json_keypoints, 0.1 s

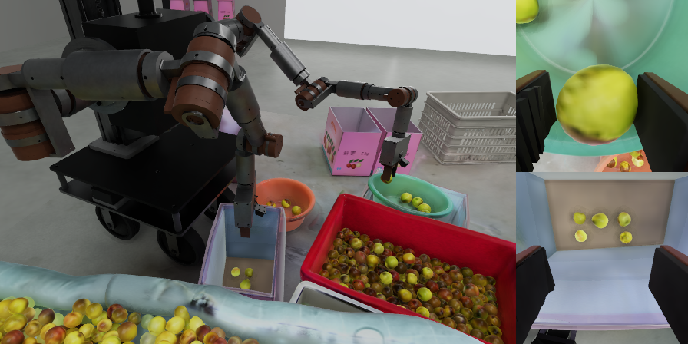R 427 -134 308, 0 0 -100, 35 -94 0, 57. L 771 315 305, 3 -18 -98, -29 -94 16, 40. Base. Camera 741 -724 952, -35 75 -56, 90 43 0
{"right": {"points": [427.5, -134.4, 428.3, 413.9, -98.5, 308.3, 440.6, -170.4, 308.3]}, "left": {"points": [766.9, 336.9, 422.8, 762.3, 287.2, 309.7, 779.4, 343.7, 300.0]}, "base": [0.0, 0.0, 0.000]}

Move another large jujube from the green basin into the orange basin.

{"right": {"points": [427.5, -134.4, 428.2, 414.0, -98.8, 308.2, 440.6, -170.1, 308.2]}, "left": {"points": [763.3, 337.7, 436.0, 758.9, 290.9, 322.4, 776.3, 341.1, 313.8]}, "base": [-0.1, 0.0, 0.000]}
